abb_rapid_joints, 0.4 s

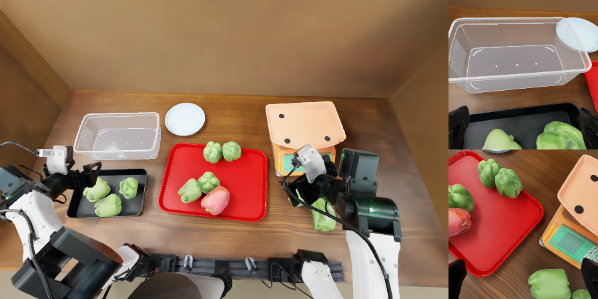R joints -7 53 63 -63 -25 -37, 235 -204 271, 58 37 -72, 60 -80 7, 95. L joints 59 78 57 -37 48 47, 278 445 206, 82 -12 -56, -9 -99 8, 93. Camera -4 -12 845, 48 2 -88, 3 -100 0
T_ROB_R: MoveAbsJ [-7.1,53.3,63.2,-62.9,-25.4,-37.0], vmax, fine, tool0;
T_ROB_R: g_MoveTo 95.3;
T_ROB_L: MoveAbsJ [58.8,78.5,56.6,-37.2,48.4,47.3], vmax, fine, tool0;
T_ROB_L: g_MoveTo 93.0;

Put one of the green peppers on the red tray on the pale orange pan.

T_ROB_R: MoveAbsJ [30.1,71.0,76.2,-63.8,-7.5,-26.0], vmax, fine, tool0;
T_ROB_R: g_MoveTo 96.0;
T_ROB_L: MoveAbsJ [54.4,92.1,84.4,-66.5,68.3,77.4], vmax, fine, tool0;
T_ROB_L: g_MoveTo 94.3;
